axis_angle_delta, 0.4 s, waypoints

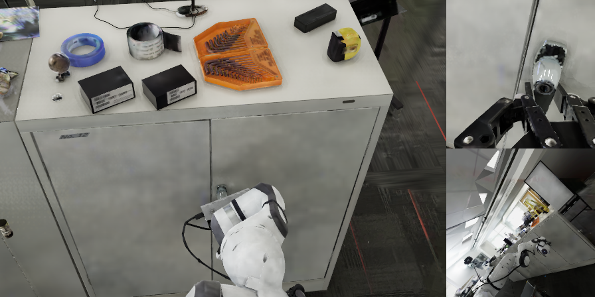R 794 292 -365, 72 52 -47, 64 -76 14, 32. Camera -28 6 855, 63 22 -75, 34 -94 0

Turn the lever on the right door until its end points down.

position: -1.3 -1.1 -2.0; rotation: -0.62 0.78 0.00 2.3; gripper: 3.2
